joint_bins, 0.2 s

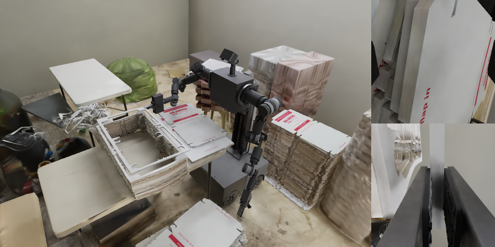R joints 135 -44 11 100 -48 -53 -158, 576 -349 189, 100 9 1, -1 -3 100, 6. L joints -81 -102 61 -77 -13 7 -68, 397 608 -230, 75 35 -56, 50 23 83, 71. Camera 1260 1238 1198, -46 -68 -56, -83 56 0

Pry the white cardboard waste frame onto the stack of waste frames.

126 128 127 125 124 130 132 0 122 132 128 138 127 125 128 210
